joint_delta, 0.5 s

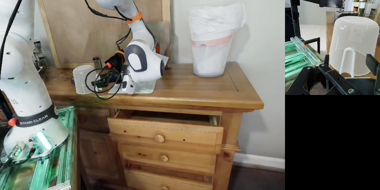R joints 8 22 -3 -138 44 87 9, 228 208 66, -74 63 -22, 63 77 10, 70. Camera 220 -605 356, 24 86 -46, 94 -32 -11

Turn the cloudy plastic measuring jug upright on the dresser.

R500500500500499500500447
